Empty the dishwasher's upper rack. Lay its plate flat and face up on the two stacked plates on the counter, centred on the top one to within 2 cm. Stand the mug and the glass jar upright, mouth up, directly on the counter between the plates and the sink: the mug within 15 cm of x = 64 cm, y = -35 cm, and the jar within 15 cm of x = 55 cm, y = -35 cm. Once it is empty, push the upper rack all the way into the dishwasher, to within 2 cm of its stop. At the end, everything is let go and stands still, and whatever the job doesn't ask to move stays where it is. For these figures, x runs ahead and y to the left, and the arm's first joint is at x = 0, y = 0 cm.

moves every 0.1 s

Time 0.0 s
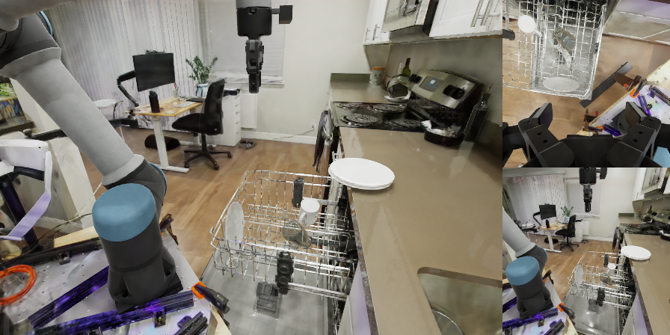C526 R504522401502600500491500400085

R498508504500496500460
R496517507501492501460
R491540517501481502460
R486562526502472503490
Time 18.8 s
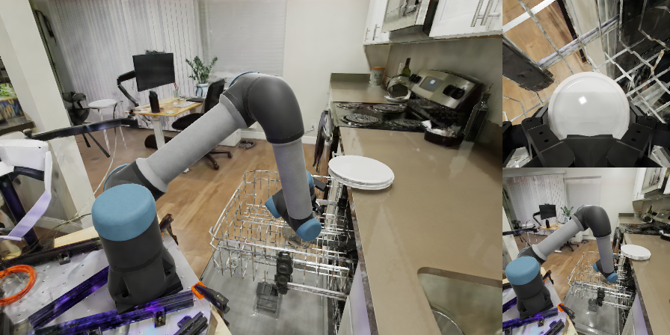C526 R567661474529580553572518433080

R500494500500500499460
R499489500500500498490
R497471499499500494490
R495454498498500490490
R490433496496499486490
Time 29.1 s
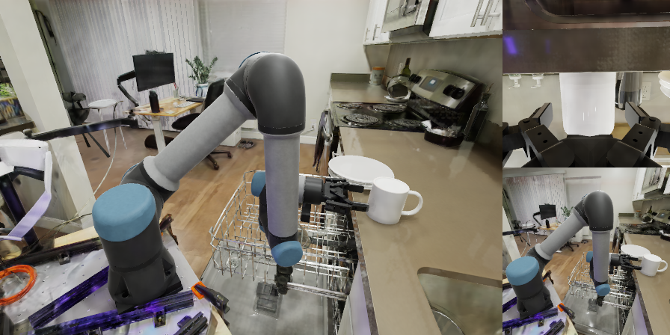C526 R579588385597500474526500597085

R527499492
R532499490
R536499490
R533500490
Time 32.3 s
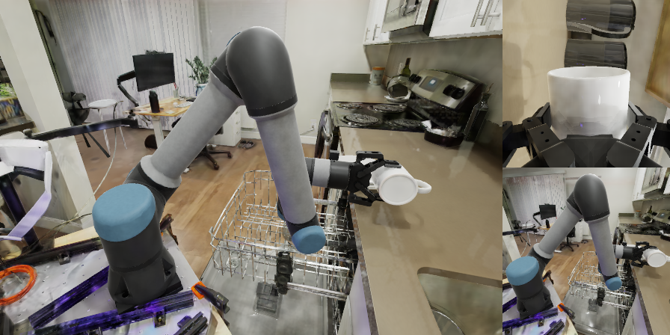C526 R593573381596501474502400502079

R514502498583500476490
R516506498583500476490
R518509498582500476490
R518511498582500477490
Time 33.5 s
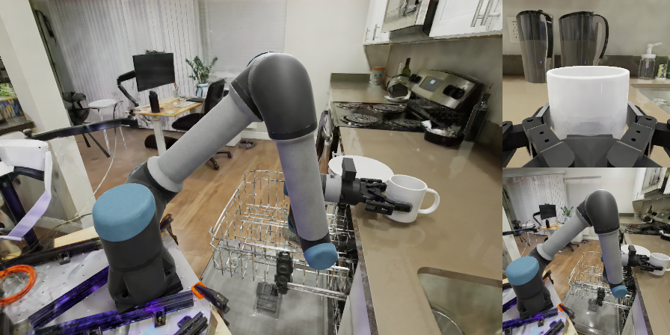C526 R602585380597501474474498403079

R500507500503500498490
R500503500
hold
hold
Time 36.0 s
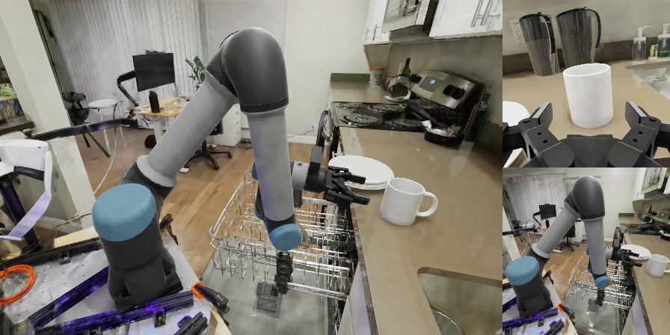C526 R577583388596514474472513405085

R425517540539511526500
R433526544541515528500
R439534547539522529500
R442538550537527530500
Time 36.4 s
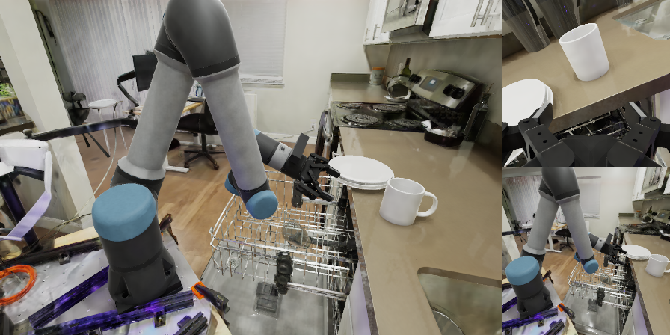C526 R561588398586544475457535417085

R444540550532532529500
R446540551527535528500
R446539552521539525500
R445539553516542523500
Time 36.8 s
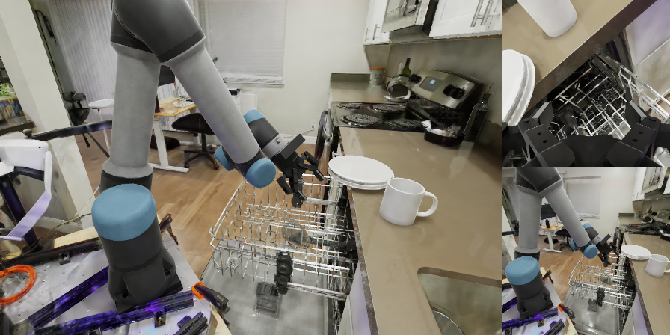C526 R549598410564570468429539442085

R447538552509544519500
R448538551503545516500
R458541546497544512500
R467546540492543509500
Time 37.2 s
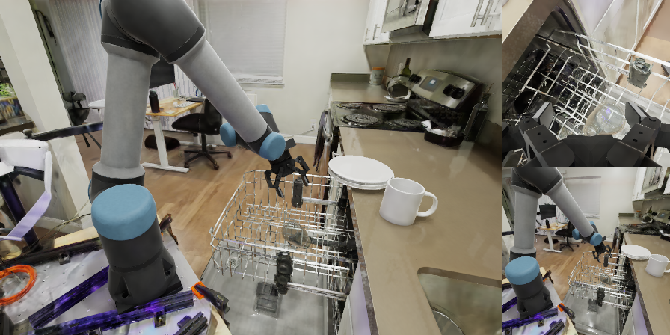C526 R537608422538580454408529474085

R482555532486541504500
R494562526482539500500
R503568522478536495500
R509571519475533492500
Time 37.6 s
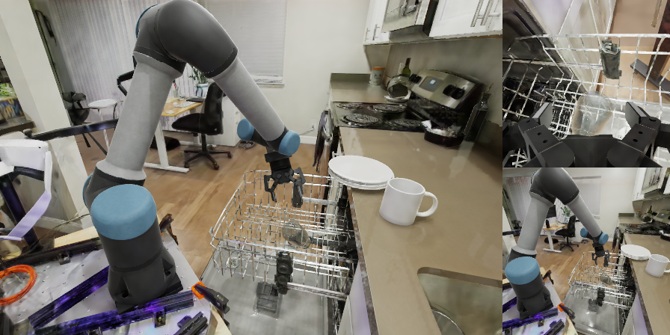C526 R535622429518573434404526503085

R512571517473529488500
R513570516471525486500
R511559513475519487500
R509548511479513489500
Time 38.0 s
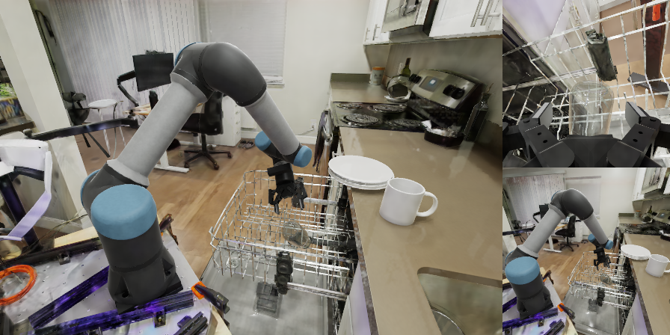C526 R537638432507555417409538517085

R506532507486508492500
R503520505491504495500
R501512503495502497500
R500507502
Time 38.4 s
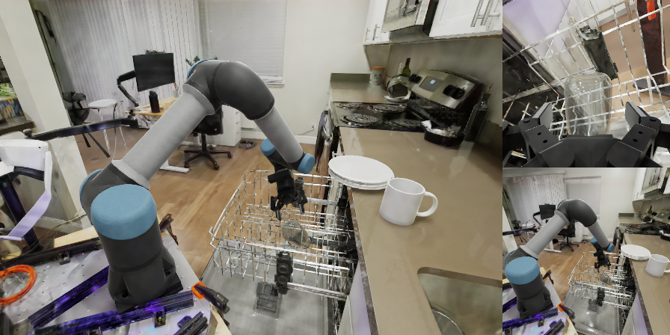C526 R539643434505547412412544518085

R500504501
R500503501
R500502501
hold
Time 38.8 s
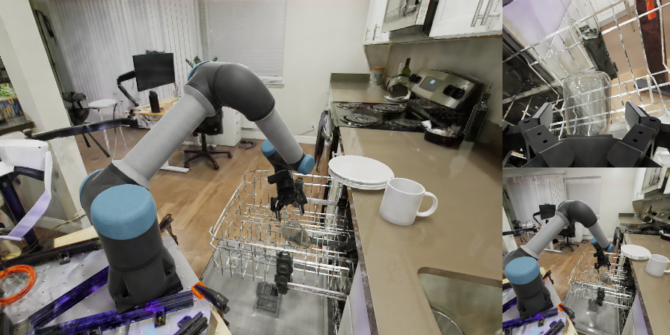C526 R539644434505546411413545518085

hold
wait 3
R502503495
R503507490
R505513481
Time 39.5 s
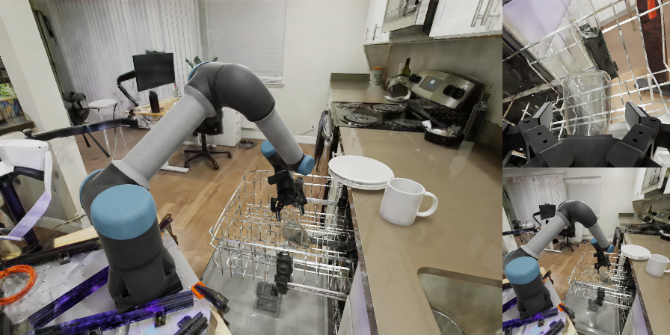C526 R539645433506546412412545518085

R506518472
R505521466
R504522462
R502520465
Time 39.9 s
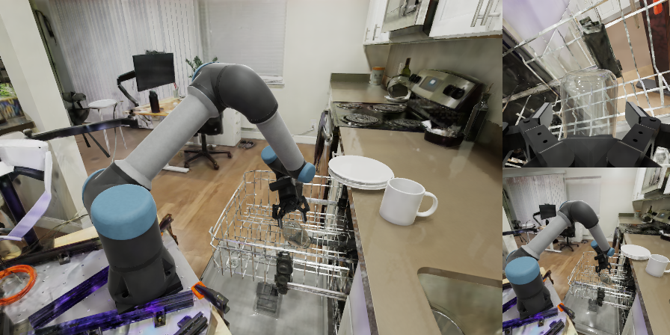C526 R540649427506546412413545518085

R501517469
R500512477
R500508484
R500504490
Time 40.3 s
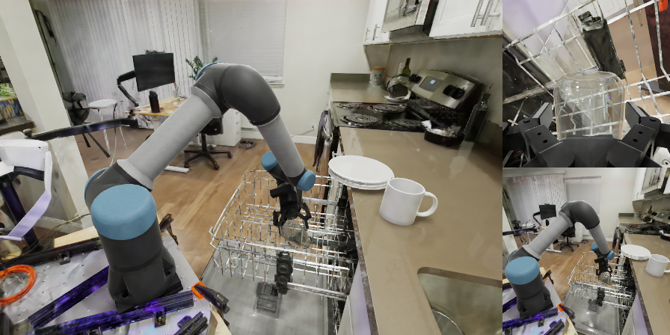C526 R541652421506546412413545518085

R500503494
R500502496
R499501497
hold
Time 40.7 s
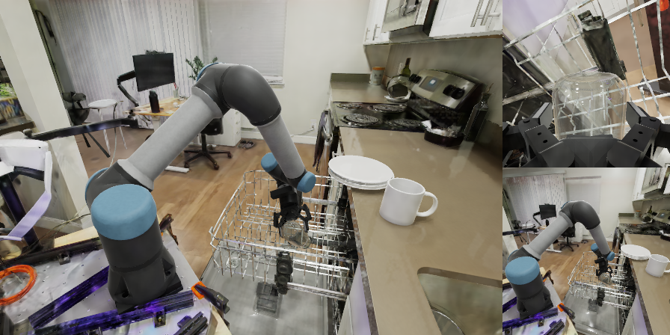C526 R541653420506546412412545518085

hold
hold
hold
R500499501500500501460
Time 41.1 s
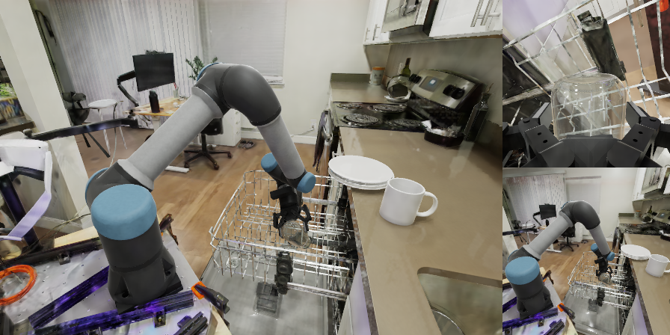C526 R541653419506546411412545518085

R500499501500500501460
R500499501500500501460
hold
R501500501501500500460
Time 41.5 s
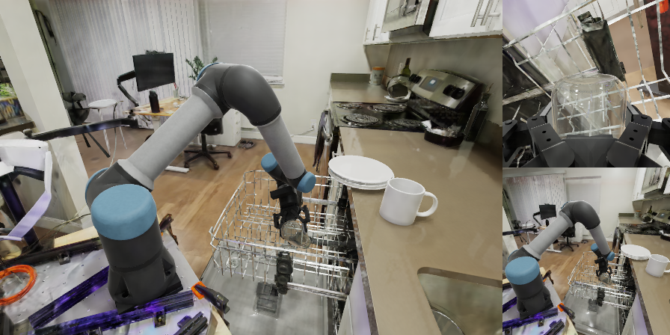C526 R540653419505546411412544518073

R501500501501500500460
R501500501501500500460
R501495501
R500491500
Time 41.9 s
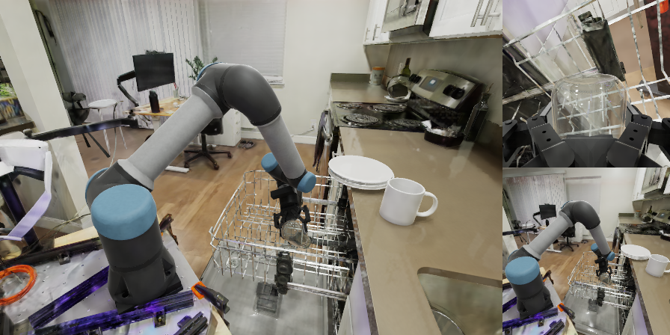C526 R540653419505546412412544518073

R498474499
R497458497
R495441495500500498490
R494429493
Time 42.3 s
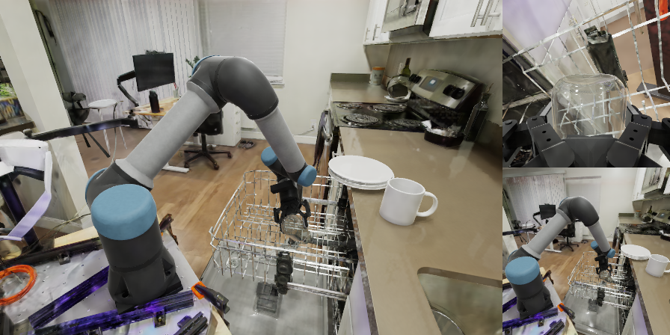C526 R540645419505547412412544518073

R491421488505502492490
R489416483510504486490
R486415476517508477490
R483415470523511470490
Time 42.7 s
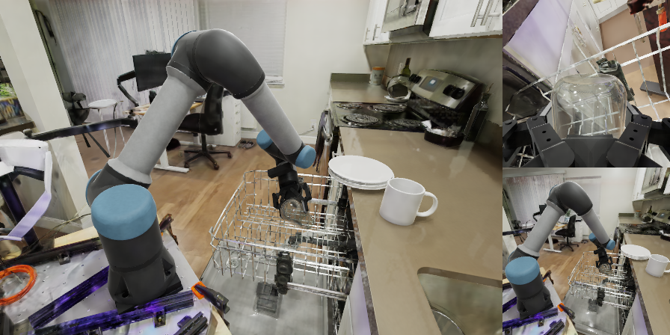C526 R538625416507552415417551524073

R482416466526513464490
R481416464528514461490
R482417462529514458490
R484417460529515456490
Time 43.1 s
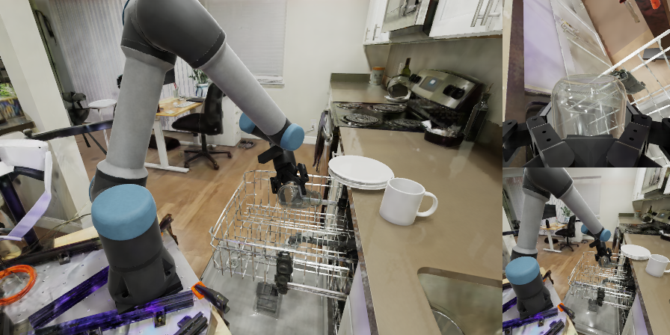C526 R534605408517567428439565546073

R495425456528514455490
R506433452527514454490
R522444446525514454490
R535452442524514453490
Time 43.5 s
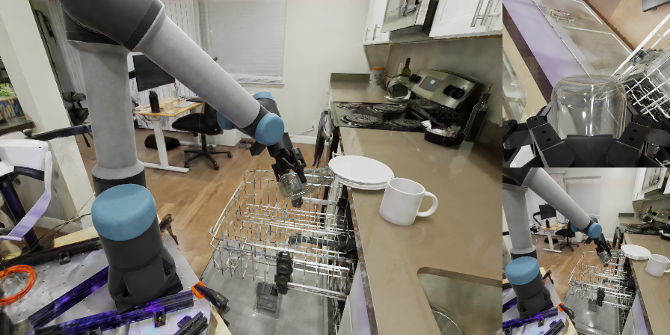C526 R535589397536572441471569567073

R544457437523514452490
R550459434522514451490
R552461434520513450490
R553464434518513450490
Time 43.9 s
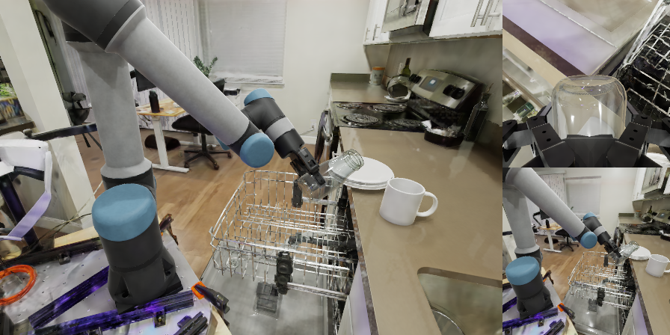C526 R548579383557564449506559581073

R555473438516512450490
R557483443515512450490
R560495447514511448490
R563504451513511447490
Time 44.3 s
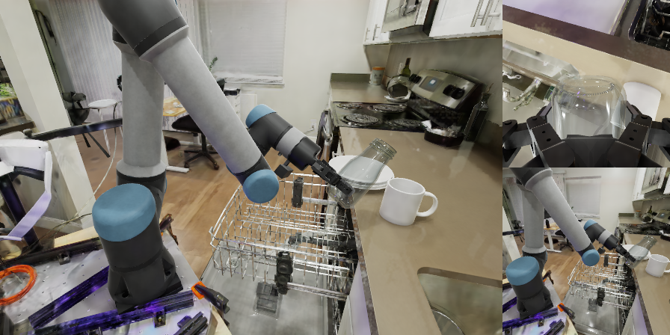C526 R562574369575544450534539585073

R564511454511511447490
R564516456510511447490
R555523462508510453490
R545529468506508460490
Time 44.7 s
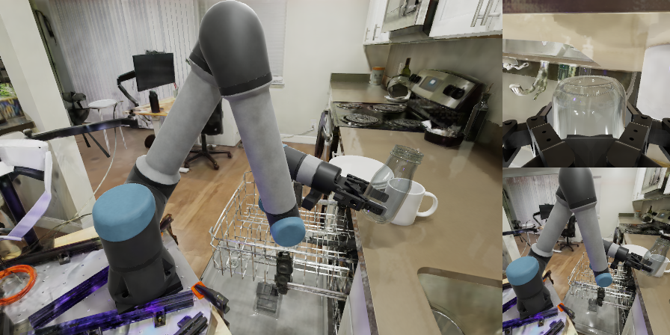C526 R578577359583515446553513584073

R529529478504506473490
R517527486502504483490
R508520492501502491490
R503513495501501495490
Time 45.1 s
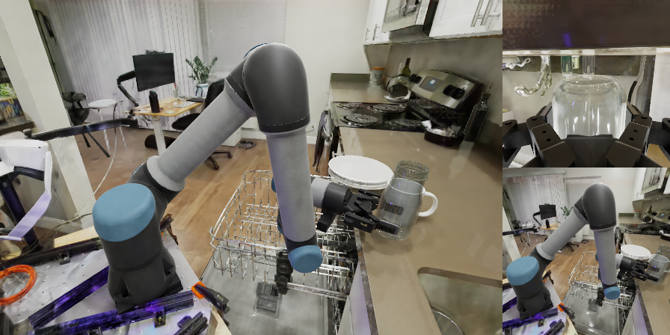C526 R584584356582502443557501582073

R501507497
R500503498
hold
hold
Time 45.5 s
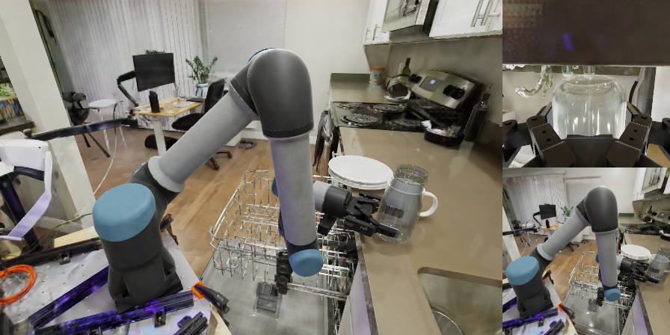C526 R584585355582501443557500582073

hold
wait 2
R500502500
R500504500
R500508500
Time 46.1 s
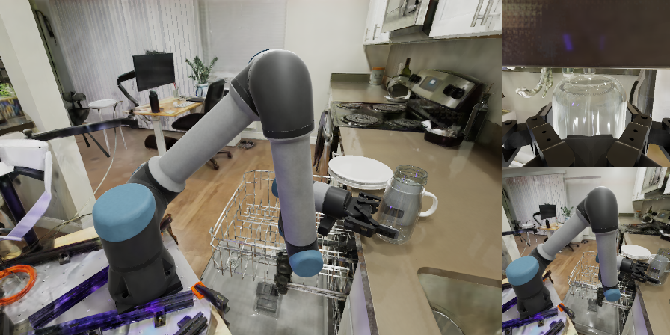C526 R584585355582500443557499582073

R500511499
R500512499
R500511499
R501508500
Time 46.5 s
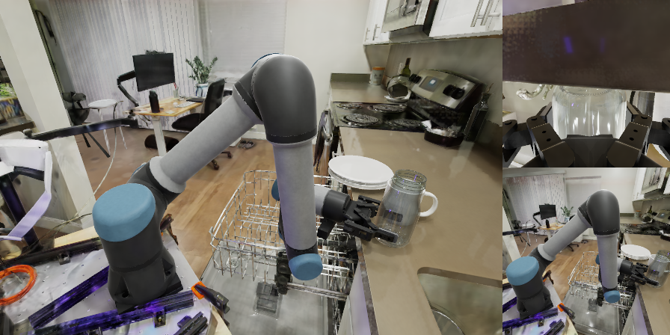C526 R584588355582500443557499582073

R501505500
R501503500
hold
hold
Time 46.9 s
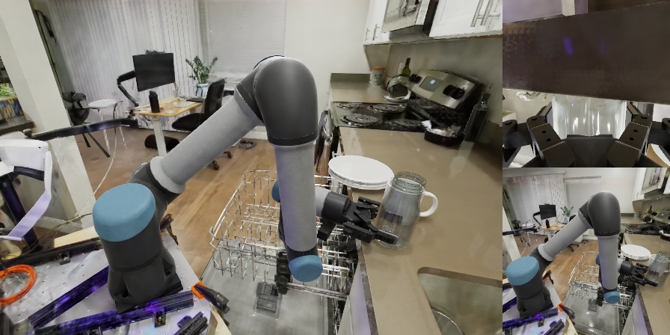C526 R584589355582500443557499582073

hold
R500500500499501500514
R500500500499501500512
R500500500499501500512
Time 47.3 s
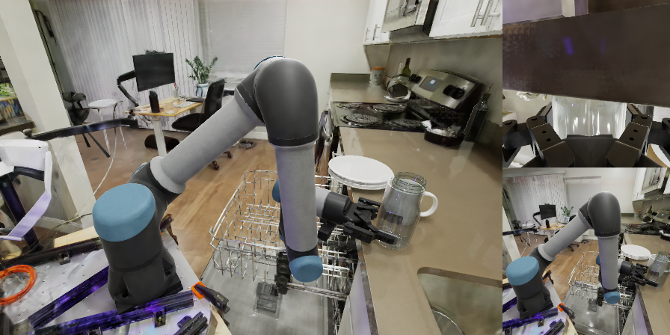C526 R584589354582500442558500582073

R499500501500500500512
R499500501500500500512
hold
hold
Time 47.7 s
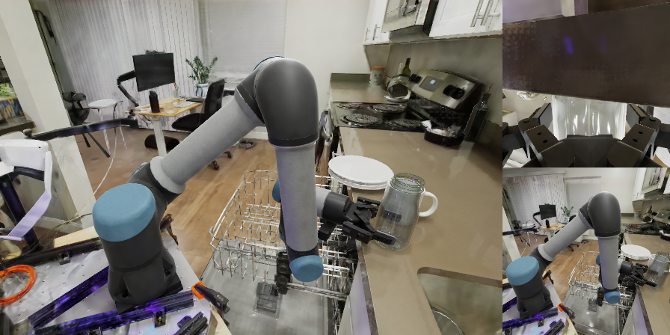C526 R584589355582500442558500582085

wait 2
R496499503
R492498506
R481494513
R471491520
R459488529501498501500
